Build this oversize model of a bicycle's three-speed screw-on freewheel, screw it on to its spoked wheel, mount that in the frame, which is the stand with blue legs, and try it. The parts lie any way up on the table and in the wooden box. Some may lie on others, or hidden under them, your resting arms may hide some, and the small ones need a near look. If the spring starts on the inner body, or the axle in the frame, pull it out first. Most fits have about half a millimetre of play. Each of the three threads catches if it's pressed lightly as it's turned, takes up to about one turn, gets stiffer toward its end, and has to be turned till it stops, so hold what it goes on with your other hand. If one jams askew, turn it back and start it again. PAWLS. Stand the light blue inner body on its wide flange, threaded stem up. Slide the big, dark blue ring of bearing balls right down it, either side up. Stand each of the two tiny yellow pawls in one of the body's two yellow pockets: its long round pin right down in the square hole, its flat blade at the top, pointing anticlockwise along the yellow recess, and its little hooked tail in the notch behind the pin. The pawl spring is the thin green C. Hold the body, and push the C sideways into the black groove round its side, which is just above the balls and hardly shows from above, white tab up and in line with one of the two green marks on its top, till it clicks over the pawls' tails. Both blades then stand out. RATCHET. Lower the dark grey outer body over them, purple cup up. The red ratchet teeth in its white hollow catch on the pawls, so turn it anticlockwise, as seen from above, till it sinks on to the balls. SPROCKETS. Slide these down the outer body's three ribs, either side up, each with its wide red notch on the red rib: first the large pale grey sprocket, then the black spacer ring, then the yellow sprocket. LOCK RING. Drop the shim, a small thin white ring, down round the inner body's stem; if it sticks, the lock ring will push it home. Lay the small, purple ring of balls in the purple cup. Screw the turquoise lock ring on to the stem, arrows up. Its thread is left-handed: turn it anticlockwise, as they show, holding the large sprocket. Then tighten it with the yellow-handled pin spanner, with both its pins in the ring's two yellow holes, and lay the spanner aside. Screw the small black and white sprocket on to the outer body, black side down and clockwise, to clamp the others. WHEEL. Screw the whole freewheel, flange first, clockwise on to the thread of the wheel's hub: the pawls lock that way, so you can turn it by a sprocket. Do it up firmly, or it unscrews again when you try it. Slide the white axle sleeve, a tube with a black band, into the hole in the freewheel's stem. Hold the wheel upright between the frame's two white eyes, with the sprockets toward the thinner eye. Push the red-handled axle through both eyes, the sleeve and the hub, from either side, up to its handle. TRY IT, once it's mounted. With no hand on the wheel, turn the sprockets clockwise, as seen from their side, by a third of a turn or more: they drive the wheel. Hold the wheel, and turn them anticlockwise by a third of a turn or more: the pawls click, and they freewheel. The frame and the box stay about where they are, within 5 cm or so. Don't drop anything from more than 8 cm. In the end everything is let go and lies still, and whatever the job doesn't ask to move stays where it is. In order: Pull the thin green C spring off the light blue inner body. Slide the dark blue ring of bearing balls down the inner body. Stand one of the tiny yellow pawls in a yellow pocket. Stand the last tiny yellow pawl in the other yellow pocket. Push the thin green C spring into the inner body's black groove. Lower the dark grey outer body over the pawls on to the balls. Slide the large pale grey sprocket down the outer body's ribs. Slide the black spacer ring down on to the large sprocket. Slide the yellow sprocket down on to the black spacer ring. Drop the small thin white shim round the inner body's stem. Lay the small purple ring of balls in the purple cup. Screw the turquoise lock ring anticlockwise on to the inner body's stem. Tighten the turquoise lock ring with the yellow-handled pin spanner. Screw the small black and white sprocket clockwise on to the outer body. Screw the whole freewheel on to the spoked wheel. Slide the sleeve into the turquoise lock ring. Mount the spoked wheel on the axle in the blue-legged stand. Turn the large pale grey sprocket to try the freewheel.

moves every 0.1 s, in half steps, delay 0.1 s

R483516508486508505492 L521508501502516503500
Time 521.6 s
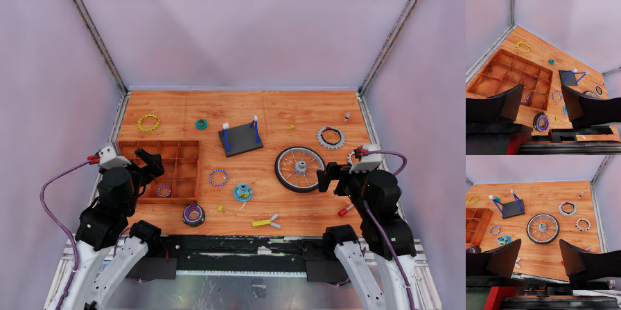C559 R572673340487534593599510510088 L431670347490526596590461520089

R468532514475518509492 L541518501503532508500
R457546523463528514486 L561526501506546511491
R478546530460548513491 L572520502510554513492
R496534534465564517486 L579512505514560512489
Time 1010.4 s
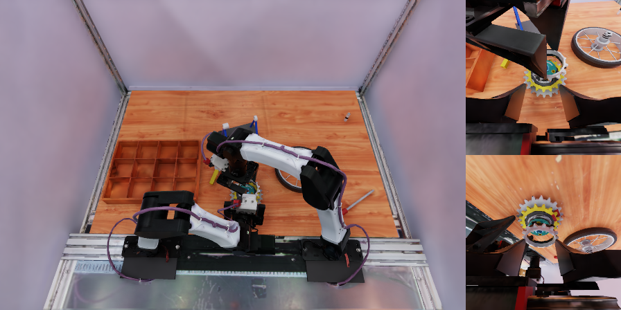C559 R510714342501600498545502589068 L507721333507525596600503492079

L513506490500508497500
L514508492502508496500
L514510495501504494500
L513508497501502494500
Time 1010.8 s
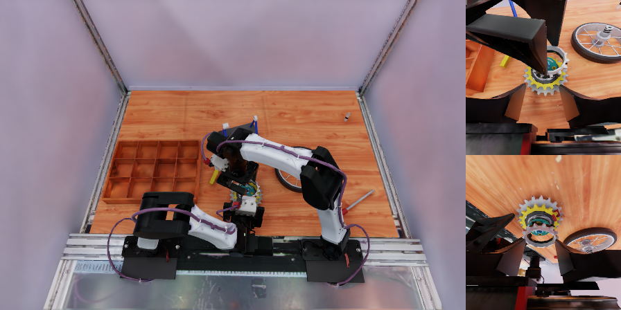C559 R510714342501600498545502589068 L507722332510525596599505489079

L515510496501502494500
L510516497
L509518498
L506524498
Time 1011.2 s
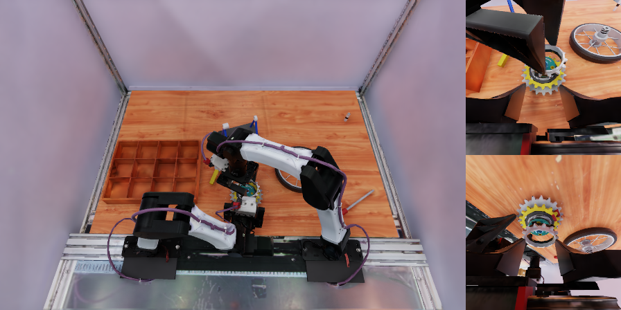C559 R510714342501600498545502589068 L508723332511525596599502488079

L506528498
L506528498
L503526498
L503518498
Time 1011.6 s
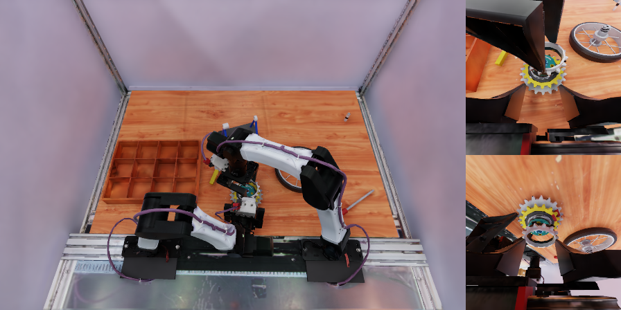C559 R510714342501600498545502589068 L508724332512525596599501488079

L503516498
L502516499
L503516498
L502514499
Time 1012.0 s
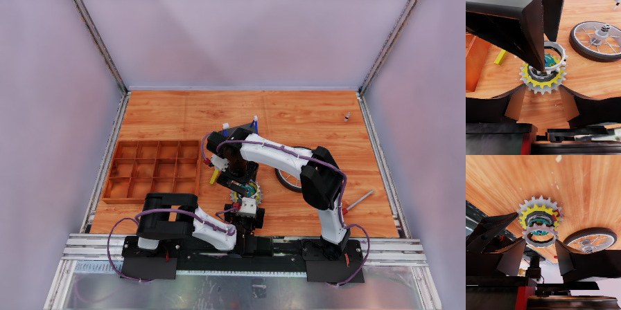C559 R510714342501600498545502589068 L508725332512525596599501488079

L502508499
hold
hold
L500498500500500500460
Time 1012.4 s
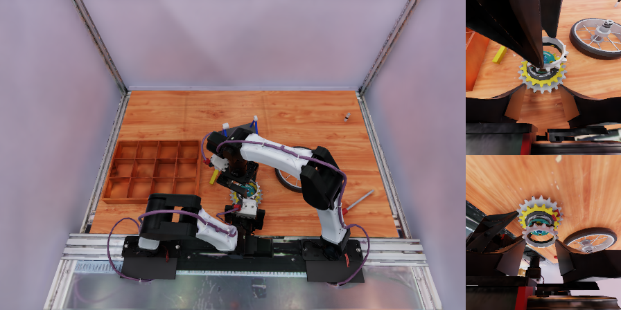C559 R510714342501600498545502589068 L508727332512525596599502487079

L500498500500500500460
L500498500500500500460
L498498501500498500460
L498498501500498500460
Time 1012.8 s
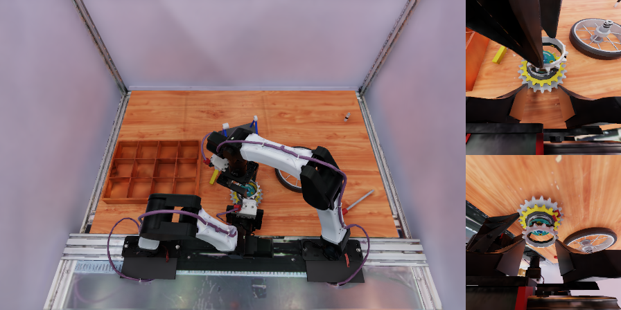C559 R510714342501600498545502589068 L509727332512525596599502487069

hold
hold
hold
hold
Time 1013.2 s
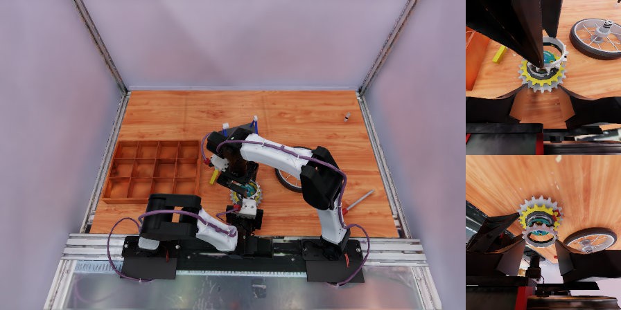C559 R510714342501600498545502589068 L508727332512525596599502488069

hold
hold
hold
hold
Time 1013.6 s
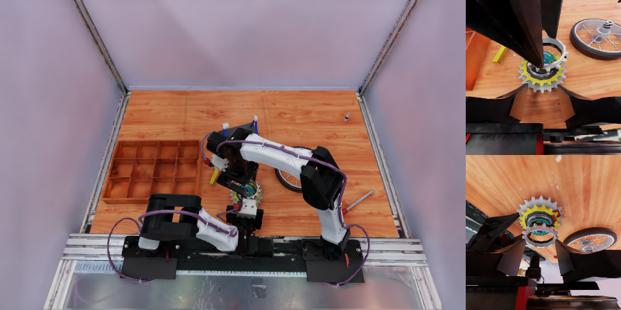C559 R510714342501600498545502589068 L508727332511525596599502488069

R496502498
R492504499
R490508500
R489510499
R489506499
R489502499
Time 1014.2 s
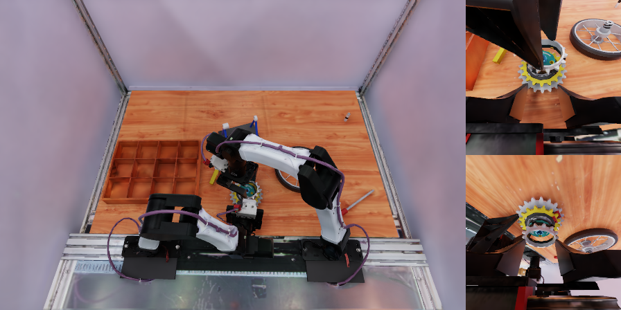C559 R510716342502600497545502589068 L508727332511525596599502488069

R489500499
R489500499
R489500499
R489500499
R492500499
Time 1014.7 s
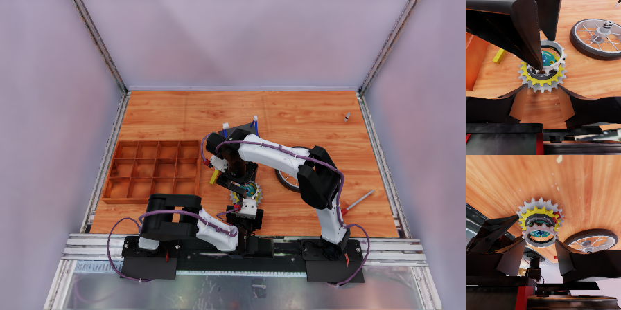C559 R509716342502600497545502589068 L508727332511525596599502488069

R494500499
hold
hold
hold
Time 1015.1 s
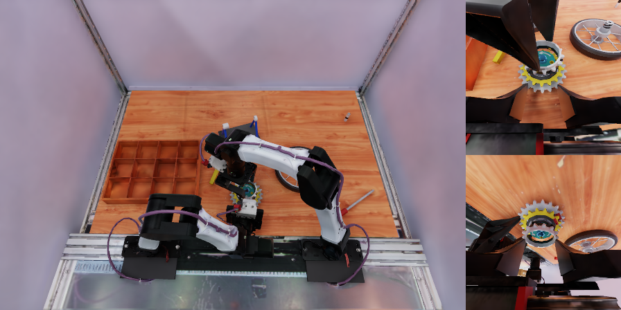C559 R508716342501600498545502589068 L508727332511525596599502488069

hold
R502502499
R502504499
R502506499499498498490
R502510499
R503514498
R503518498
R503520498
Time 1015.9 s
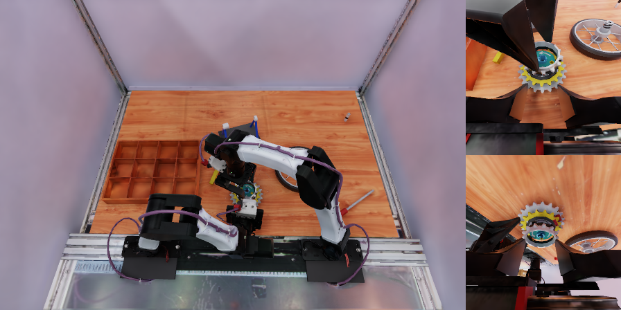C559 R508717342501600498545502589068 L508727332511525596599502488069

R505526496
R508530494
R508532494499498498490
R500500500500500500490
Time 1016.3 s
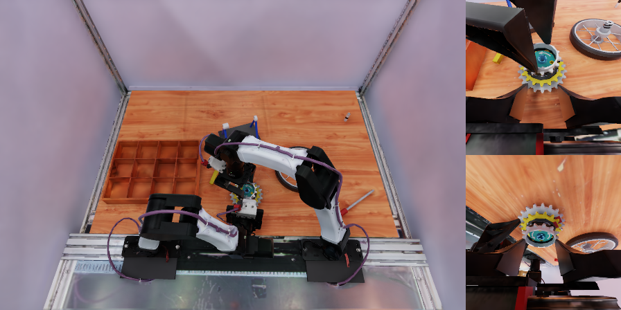C559 R508717343500600498545502589068 L508727332511525596599502488069

hold
R500498500
hold
R502504499
R504508499498500497490
R504512499
R504518499
R503522500
R502526499499500498490
R502530499
R500500500500500500490
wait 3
R500492500
R500484500
R506486501
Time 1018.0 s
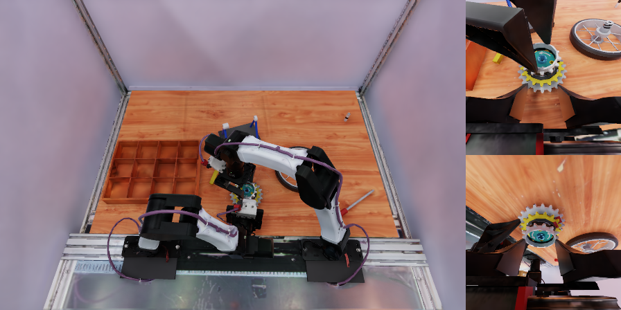C559 R507717343500600498545502589068 L508727332511525596599502488069

R512490499
R515496496
R515496496
R515496496
R515496496
R515496496
R513496497
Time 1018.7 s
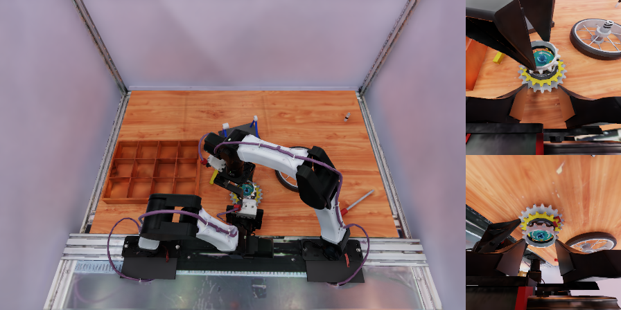C559 R507716343499600498545502589068 L508727332511525596599502488069

R512494499
R507490500
R506490501
R503490500
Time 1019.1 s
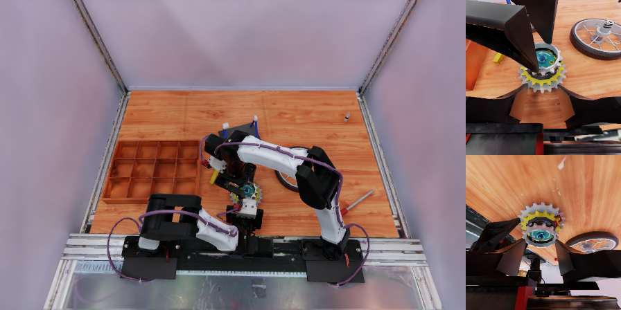C559 R508717342500600498545502589068 L508727332511525596599502488069

R503494500
hold
hold
hold
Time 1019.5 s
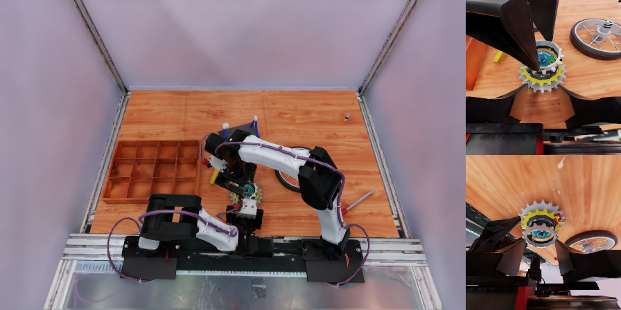C559 R508716342500600498545502589068 L508727332511525596599502488069

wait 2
R500504503
R498506501
R498510501499502498490
R498512501
R498514501498502497490
R498516501
R498518501
R497520500496500495490
R497520500496500495490
R497520500496500495490
R497520500496500495490
R497520500
R496518501
R496512501
R496508501
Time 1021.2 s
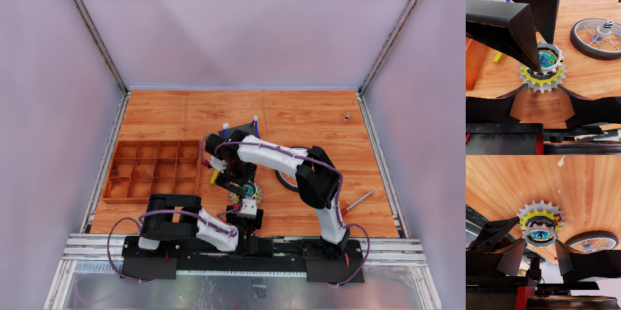C559 R509717342502600497545502589069 L508727332511525596599502488069

R496508501
R496508501
R496508501
R497508502
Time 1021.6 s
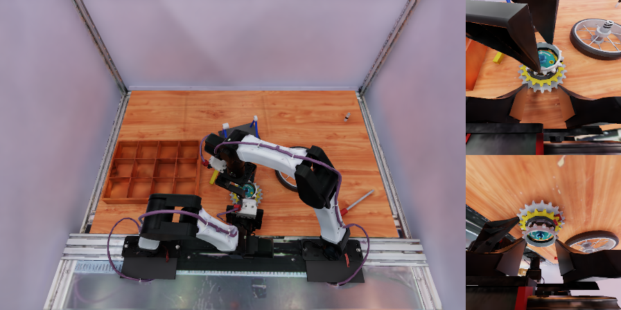C559 R509717342502600496545502589069 L508727332511525596599502488069

R496508501
R496508501
R494506502
R494506502
R492506503
R491506502
R490506503
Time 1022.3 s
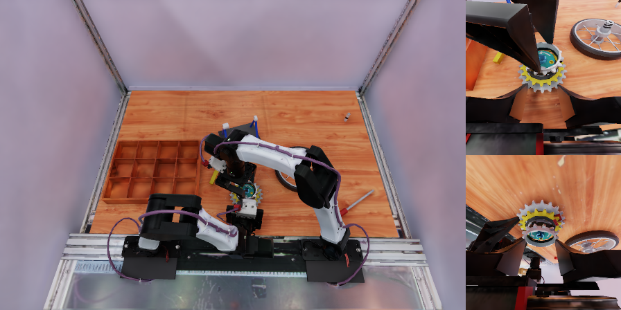C559 R509717342503600496545502589069 L508727332511525596599502488069

R491506505
R491506505
R491506505
R491506505
